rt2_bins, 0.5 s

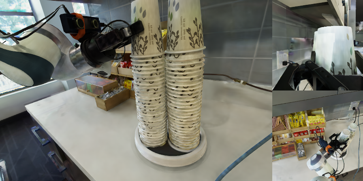R 473 -295 356, 35 -89 29, -93 -36 1, 70. Camera 201 -502 341, 67 64 -38, 65 -75 -11

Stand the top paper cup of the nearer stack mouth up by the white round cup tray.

0 128 128 128 128 127 128 51
